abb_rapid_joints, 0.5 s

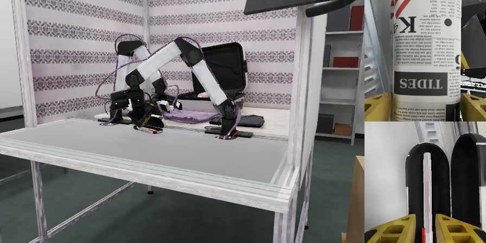R joints 128 124 89 -67 40 52, -140 44 46, 61 28 -74, 79 -26 55, 16. L joints -67 100 40 -46 66 30, -72 65 54, -89 -21 -40, -42 11 90, 60. Camera -1213 -687 312, 88 44 -20, 45 -89 0
T_ROB_R: MoveAbsJ [127.8,124.5,89.1,-66.7,40.0,51.9], vmax, fine, tool0;
T_ROB_R: g_MoveTo 16.2;
T_ROB_L: MoveAbsJ [-66.9,100.5,39.7,-45.9,66.1,30.2], vmax, fine, tool0;
T_ROB_L: g_MoveTo 60.2;

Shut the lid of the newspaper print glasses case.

T_ROB_R: MoveAbsJ [133.5,124.6,93.4,-73.8,41.1,57.6], vmax, fine, tool0;
T_ROB_R: g_MoveTo 17.0;
T_ROB_L: MoveAbsJ [-66.9,100.5,39.7,-45.7,65.9,30.2], vmax, fine, tool0;
T_ROB_L: g_MoveTo 54.3;
